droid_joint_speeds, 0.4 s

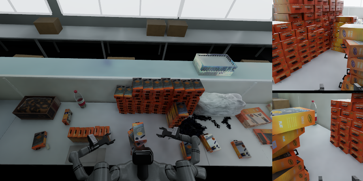R joints 4 99 -70 -80 -89 -82 99, 361 -206 207, 46 73 -50, 85 -53 0, 66. L joints 10 -105 58 88 83 91 -101, 307 242 240, 56 -71 -42, -79 -61 -4, 66. Camera -101 65 1353, 65 -4 -76, -4 -100 3

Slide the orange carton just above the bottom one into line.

[0.12, -0.10, -0.06, 0.52, 0.15, -0.34, -0.61, 0.00, 0.03, 0.05, 0.13, -0.23, 0.00, 0.23, 0.36, 0.00]
